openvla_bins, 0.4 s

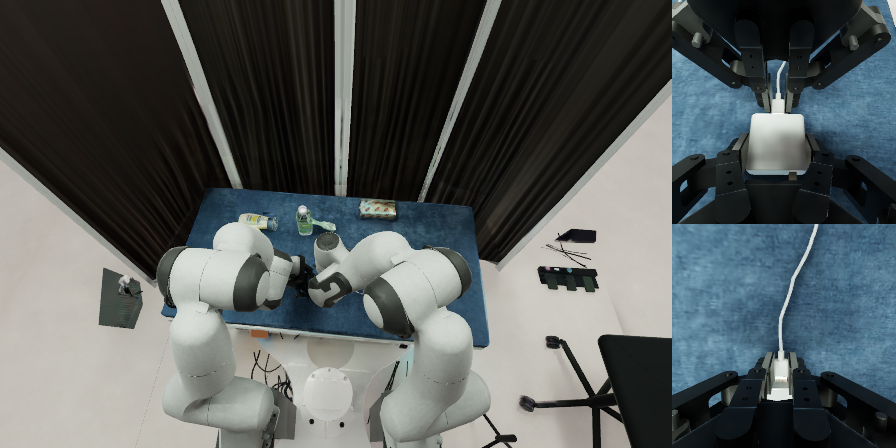R -21 224 1299, 1 53 85, 2 85 -53, 13. L -74 229 1304, 68 38 63, 2 85 -53, 47. Camera 1250, -1 -53 -85

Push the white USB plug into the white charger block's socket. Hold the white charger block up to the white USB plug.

127 128 128 128 128 128 1 127 128 128 128 128 128 20
